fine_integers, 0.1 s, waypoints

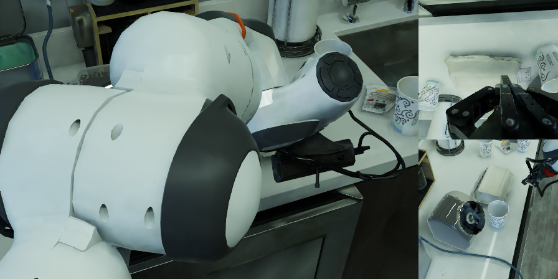R 523 -381 147, 58 -1 -81, 2 100 0, 0. Camera -193 -38 859, 70 -22 -68, -30 -95 0
52269,-38053,14731,198,25228,-88,0

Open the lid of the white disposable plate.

54213,-40970,14580,-93,24601,25,14
